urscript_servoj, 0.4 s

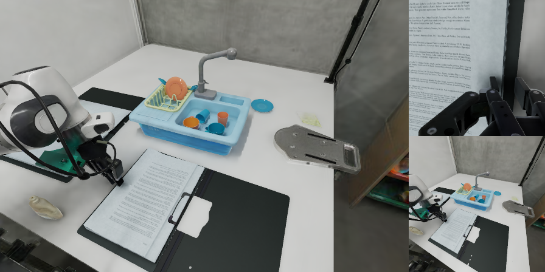R joints 34 43 -23 -136 0 171 19, 458 16 32, -1 -27 -96, 1 96 -27, 27. Camera 223 -369 559, 67 29 -69, 39 -92 0
servoj([0.5980, 0.7525, -0.4001, -2.3697, -0.0047, 2.9820, 0.3232])
rq_move(176)

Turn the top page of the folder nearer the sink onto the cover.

servoj([0.6000, 0.7472, -0.4050, -2.3883, 0.0022, 2.9983, 0.3118])
rq_move(175)
